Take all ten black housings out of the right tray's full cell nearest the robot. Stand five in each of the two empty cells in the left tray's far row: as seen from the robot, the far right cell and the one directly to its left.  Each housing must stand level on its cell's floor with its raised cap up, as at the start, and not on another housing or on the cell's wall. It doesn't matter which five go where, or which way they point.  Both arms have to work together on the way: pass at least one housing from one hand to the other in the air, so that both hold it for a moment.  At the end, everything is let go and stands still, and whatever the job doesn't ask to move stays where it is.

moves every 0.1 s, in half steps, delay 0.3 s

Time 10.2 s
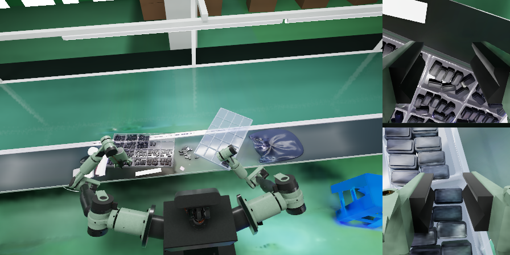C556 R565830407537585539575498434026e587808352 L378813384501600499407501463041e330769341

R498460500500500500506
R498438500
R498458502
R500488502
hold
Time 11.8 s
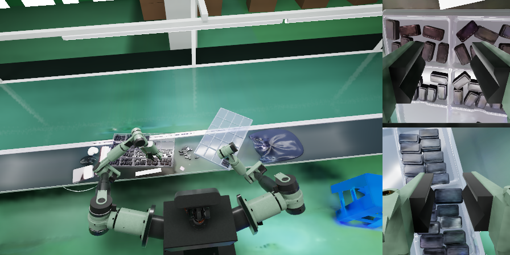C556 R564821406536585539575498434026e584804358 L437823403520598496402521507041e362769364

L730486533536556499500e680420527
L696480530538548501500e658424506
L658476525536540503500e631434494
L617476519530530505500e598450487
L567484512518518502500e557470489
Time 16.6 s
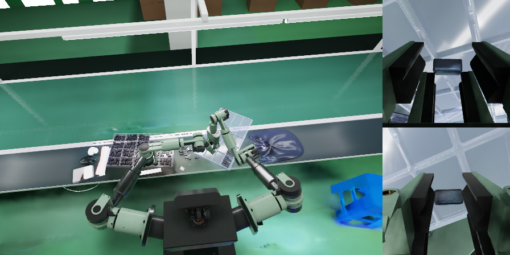C556 R530817422506600501563497423025e567780378 L524819417527594523436500577041e428743377

L500500500500500500495
L500500502500500500495
L500500502500500500491
L500500500500500500491
L500500500500500500491
L500500500500502500491
L500500500500500500491
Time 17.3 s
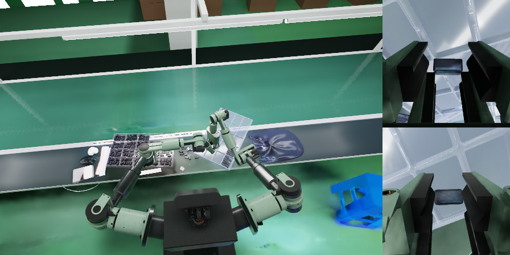C556 R530817422506600501563497423025e567780378 L524819417527594523436500577032e428743377

L500500500500500500491
L500500500498500500495
R500500500500500500514 L500500500500500500495
R500500498500500500514 L500500500500500500495
R504496502500500500511 L500500502500500500506
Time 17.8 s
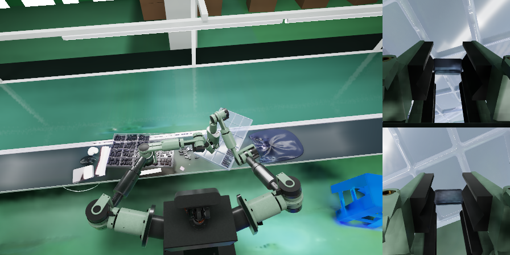C556 R530817422506600501563497422025e567780378 L524819417527594523436500577025e428743377

R506494505
R526476522
R545458536
R530470527
R507492509
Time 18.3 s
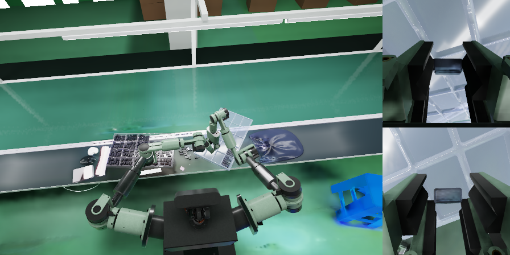C556 R531816423506600501563497423038e567779379 L524819418527594523436500577025e428743377

hold
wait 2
L485502511500494500500e488508503
L444508537500480498500e459530504
L389518570500460496500e423558505
L334528597500444496500e396578500
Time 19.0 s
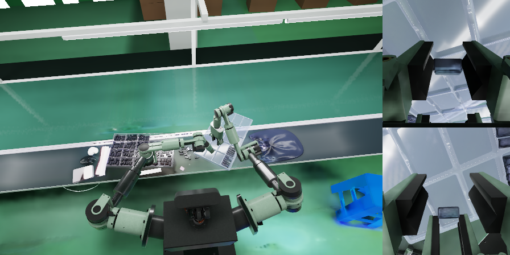C556 R536810427506600501563497422038e571776383 L524819418527594523435500576025e426744377

L293534606502432498500e381588489
L266534601506426499500e378588477
L263528583510430499500e383580467
L294522557508442501500e405560467
L367514530504464502500e444534477
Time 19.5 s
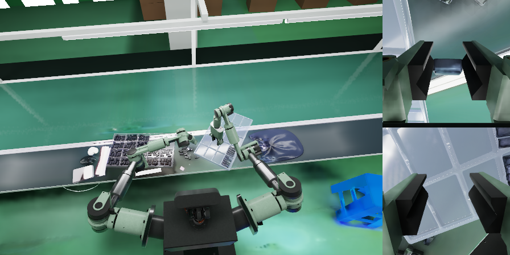C556 R536810427506600501563497422038e571776383 L486824440516592535408501538025e406759377

L445506511502486502500e479514490
L492502501
hold
hold
hold
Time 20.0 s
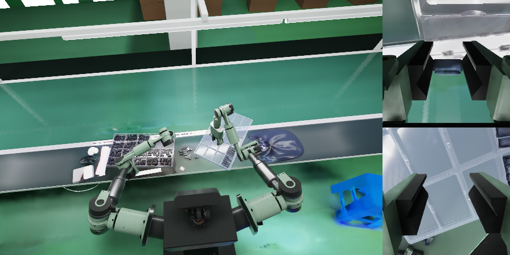C556 R536810427506600501563497422038e571776383 L449828451501590543400499504025e388770372

L495510506e498504498
L484528519500496500500e496506496
L482530520e496506496
L491516511e496504498
L500504502
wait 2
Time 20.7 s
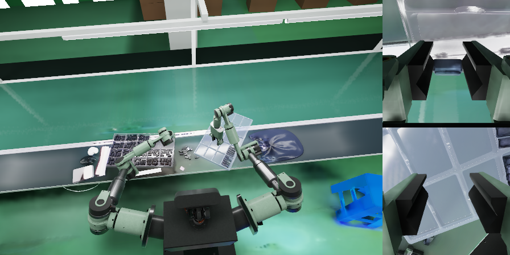C556 R536810427506600501563497422038e570776383 L448832453501590543400500502025e387771371

hold
L500502502
L500504502
hold
L500504500
L500504500
L500504500
L500504502
